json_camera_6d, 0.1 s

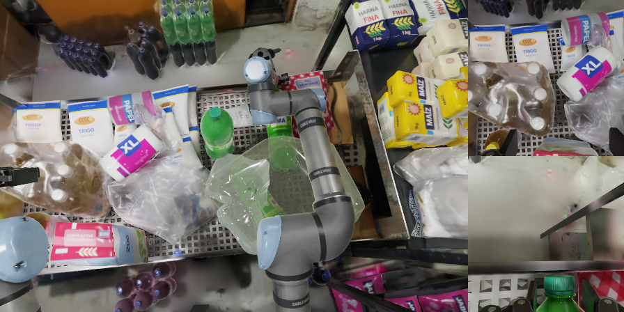R 148 -270 1145, 28 -8 96, 94 -18 -29, 47. L -440 35 605, -1 -5 100, 100 -4 1, 87. Camera 1082, 0 -29 -96
{"right": {"position": [0.148, -0.270, 1.145], "rotation": [-0.197, -0.980, -0.025, 0.941, -0.181, -0.286], "gripper": 0.047}, "left": {"position": [-0.440, 0.035, 0.605], "rotation": [-0.035, -0.998, -0.053, 0.999, -0.035, 0.013], "gripper": 0.087}}

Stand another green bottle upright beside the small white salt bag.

{"right": {"position": [0.153, -0.267, 1.166], "rotation": [-0.206, -0.978, -0.036, 0.936, -0.186, -0.299], "gripper": 0.048}, "left": {"position": [-0.440, 0.035, 0.605], "rotation": [-0.033, -0.998, -0.052, 0.999, -0.034, 0.013], "gripper": 0.087}}
